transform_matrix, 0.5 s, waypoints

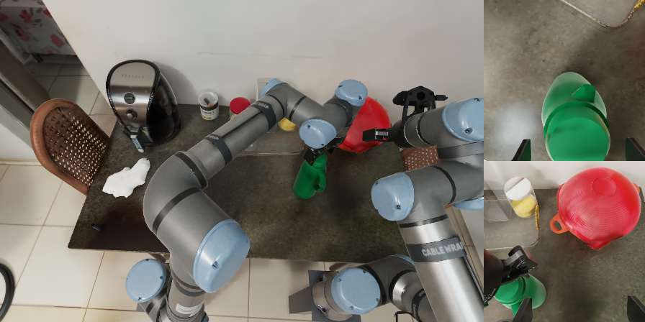R 375 -360 427, 50 1 -87, 1 -100 0, 88. L 407 -229 262, 0 0 -100, 57 -82 0, 87. Camera -88 18 1035, 52 3 -85, 5 -100 0
right matrix: 0.868 0.006 0.497 0.375 0.004 -1.000 0.005 -0.360 0.497 -0.003 -0.868 0.427; gripper: 0.088
left matrix: 0.820 0.573 0.002 0.407 0.573 -0.820 0.002 -0.229 0.003 0.000 -1.000 0.262; gripper: 0.087

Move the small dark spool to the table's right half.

right matrix: 0.868 0.006 0.497 0.375 0.004 -1.000 0.005 -0.360 0.497 -0.002 -0.868 0.427
left matrix: 0.819 0.574 -0.001 0.407 0.574 -0.818 0.007 -0.227 0.003 -0.007 -1.000 0.304; gripper: 0.088
